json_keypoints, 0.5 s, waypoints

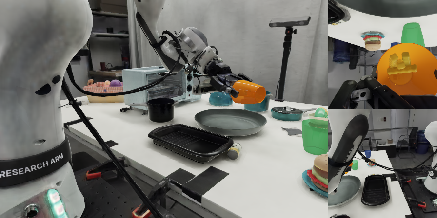R 580 -96 140, -26 -88 -41, 96 -28 1, 77. Camera -60 -392 279, 66 70 -26, 72 -69 -4
{"arm": {"points": [610.9, 9.4, 189.4, 533.6, -81.9, 139.7, 626.9, -109.6, 140.7]}}

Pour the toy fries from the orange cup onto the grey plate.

{"arm": {"points": [622.1, 18.1, 162.1, 564.5, -89.5, 144.2, 620.3, -103.9, 143.8]}}
